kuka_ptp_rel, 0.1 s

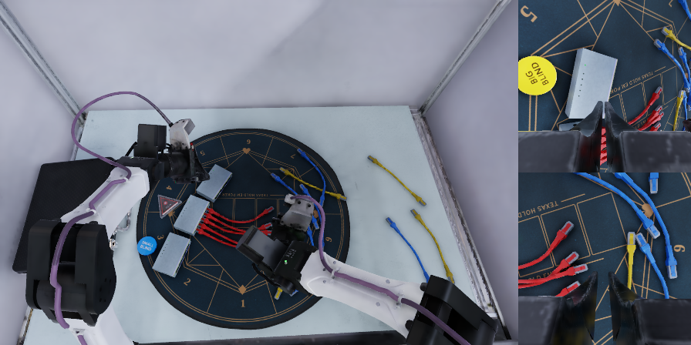R joints 57 108 69 -30 48 66, 301 -36 68, 75 -20 -63, -29 -96 -4, 12. L joints -5 115 80 -19 30 -9, 459 179 82, 48 -54 -69, -23 -84 50, 0. Camera 63 48 837, 47 -2 -88, 0 -100 2

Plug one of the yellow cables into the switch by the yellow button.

R: PTP_REL {A1 0.07, A2 0.29, A3 -0.37, A4 0.72, A5 0.17, A6 0.07}
R: GRIP(11.6)
L: PTP_REL {A1 -0.02, A2 0.09, A3 -0.07, A4 0.19, A5 -0.04, A6 -0.01}
